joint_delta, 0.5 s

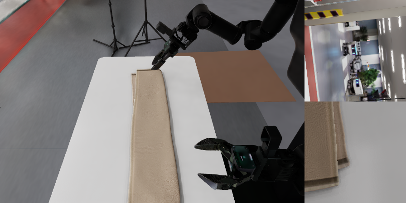R joints -7 -23 -13 -112 -26 76 -1, 509 -393 74, 65 -3 -76, -5 -100 -1, 46. L joints 37 0 6 -116 -1 -18 -7, 401 250 174, 100 -5 3, -5 -100 -9, 95. Camera 497 613 707, 1 -75 -66, -100 -1 -1

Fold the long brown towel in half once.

R481436527663523367578499
